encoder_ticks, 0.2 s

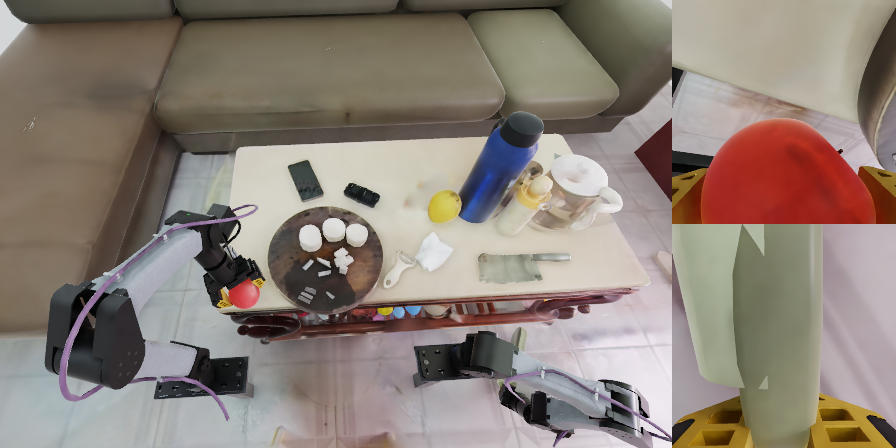R joints -115 185 79 16 -23 -83, -59 -588 72, 35 -17 -92, -52 -85 -4, 16. L joints -16 83 54 -71 18 -41, 173 208 543, -22 -26 -94, 47 -87 13, 70. Camera -107 -3 1290, 53 -3 -85, -6 -100 0
739,4151,2950,2233,1783,1108,16,1871,2988,2666,1244,2254,1577,70

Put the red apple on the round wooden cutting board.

739,4151,2950,2233,1783,1108,1,1991,3049,2713,1251,2341,1474,63
